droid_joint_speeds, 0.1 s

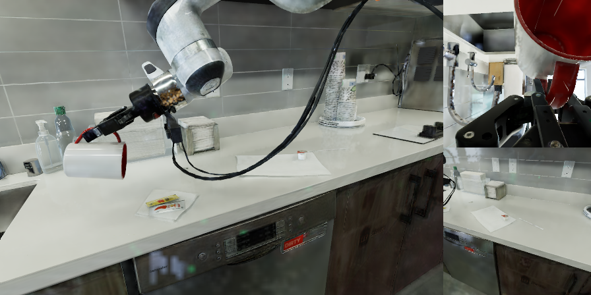R joints -18 37 56 -103 61 152 -112, 613 470 197, 11 91 -41, -99 12 0, 12. Camera 42 398 314, 88 -36 -31, -40 -92 -5

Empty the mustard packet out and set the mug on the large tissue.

[0.00, 0.01, -0.01, 0.00, 0.04, -0.01, -0.03, 1.00]
